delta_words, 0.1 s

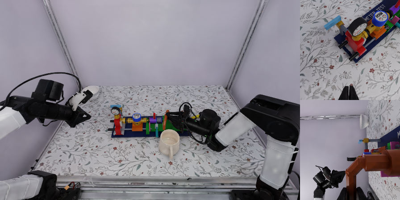R 80 502 480, -86 -1 50, -2 100 -1, 11. L -280 455 432, 44 74 51, 76 0 -65, 0. Camera 660, -1 64 77, 100 2 0

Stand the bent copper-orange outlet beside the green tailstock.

R right 4 down 1 near 3 ccw 10 close 11 L right 0 tipaway 0
